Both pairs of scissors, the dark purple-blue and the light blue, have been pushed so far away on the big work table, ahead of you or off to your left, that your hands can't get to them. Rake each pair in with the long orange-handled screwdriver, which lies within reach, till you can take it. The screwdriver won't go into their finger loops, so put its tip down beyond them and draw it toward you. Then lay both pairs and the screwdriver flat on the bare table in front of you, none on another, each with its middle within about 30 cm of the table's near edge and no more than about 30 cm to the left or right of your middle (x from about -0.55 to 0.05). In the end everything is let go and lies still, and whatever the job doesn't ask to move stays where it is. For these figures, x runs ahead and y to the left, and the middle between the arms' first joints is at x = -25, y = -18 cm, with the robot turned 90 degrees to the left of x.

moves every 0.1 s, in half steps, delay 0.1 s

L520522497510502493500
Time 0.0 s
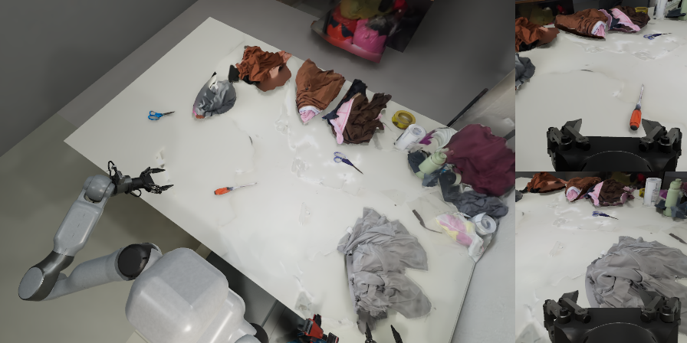C565 R605778229507559580599503489090e516753138 L397777374567559545555502416089e319744258

L539542496519502486500
L565572484527504476500
L584588483535506470500e531556458
L596600482530506470500e528562487
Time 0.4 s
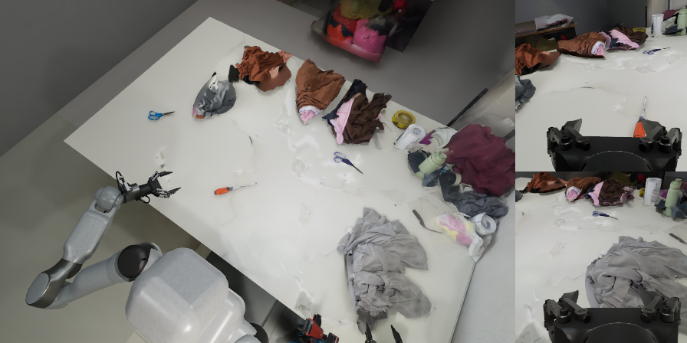C565 R605778229507559580599503489090e516753138 L408788374576537554553513416089e323753253

L596602489526508474500
L601596506512512486495
L600596518496514498495
L606578536482520513490
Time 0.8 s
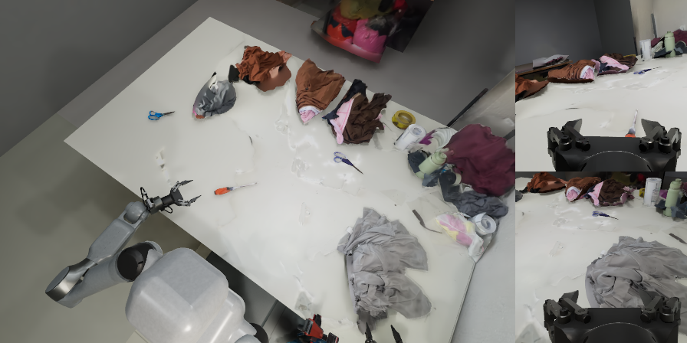C565 R605778229507559580599503489090e516753138 L429807374583523551548517414086e326764264

L603576546471524524493
L601564553470524530489
L593570549468524531492
L550568521480516520494
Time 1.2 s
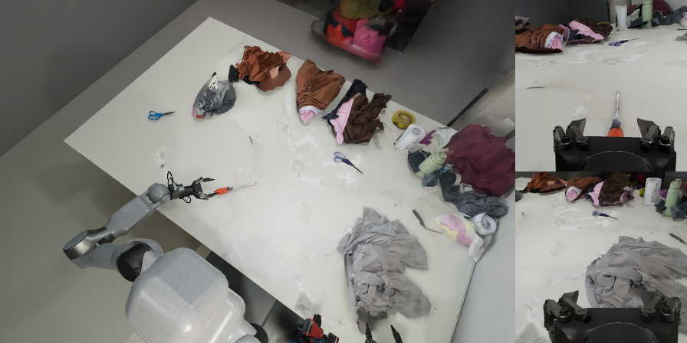C565 R605778229507559580599503489090e516753138 L449823382583549528530503405074e328768293

L507568500494506509500
L494552485
L496516495
hold
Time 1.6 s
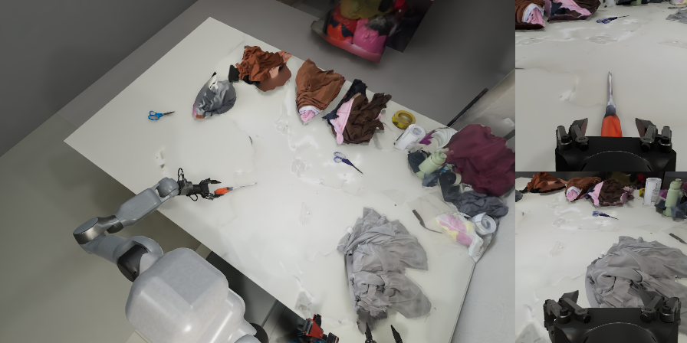C565 R605778229507559580599503489090e516753138 L450832382581553524528501404072e331769303

hold
L501502502
L502506503500498500500
L502510503
L503512500
L501510502
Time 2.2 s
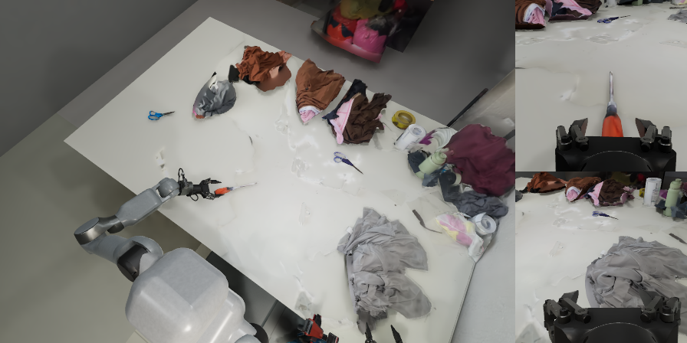C565 R605778229507559580599503489090e516753138 L451833383581553525528501404072e331770303

L501510502
L501510502
L500510500
L500510500
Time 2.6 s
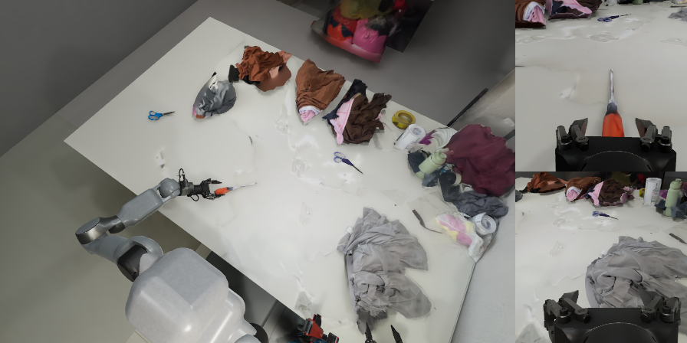C565 R605778229507559580599503489090e516753138 L451834383581553525528501404072e332771303

L501510502
L503510500498498501494
L502510499500498500494
L502510499
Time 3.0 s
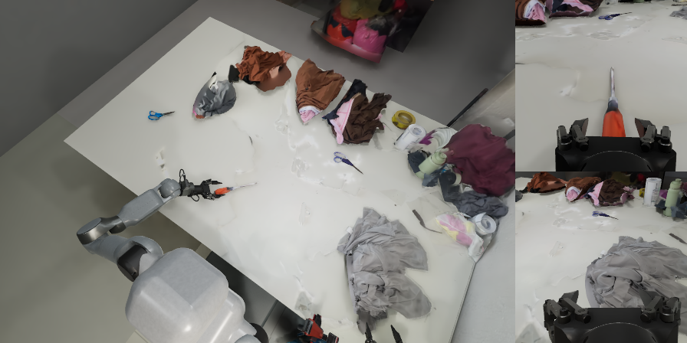C565 R605778229507559580599503489090e516753138 L451836383581553525529501404068e332771303

L499512498
L497512500
L500510500
L500510500
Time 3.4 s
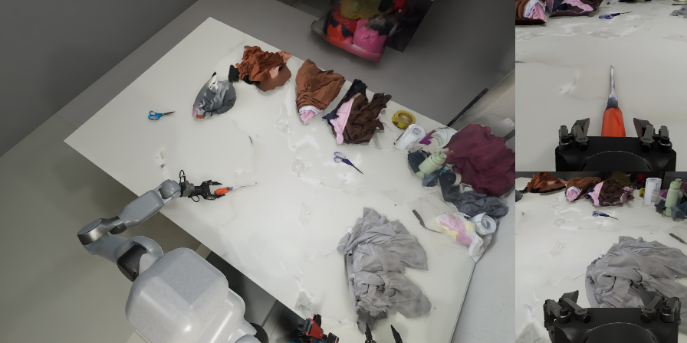C565 R605778229507559580599503489090e516753138 L451838383581553525529501404067e333772303

L502512499
L500512500
L500510500
L500508500498500501493
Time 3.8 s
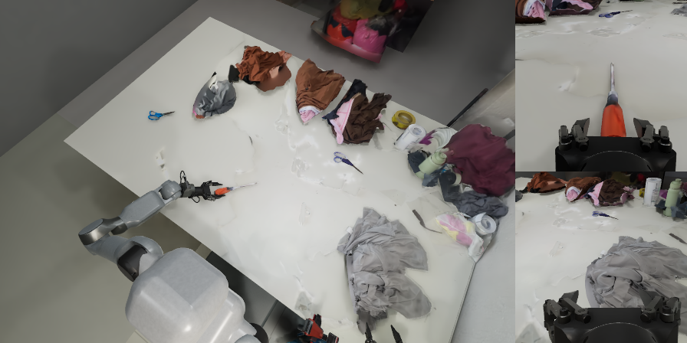C565 R605778229507559580599503489090e516753138 L451839383581553526529501404067e333773303

L502510499497500500493
L502512499499500498495
L499512498
L499510498
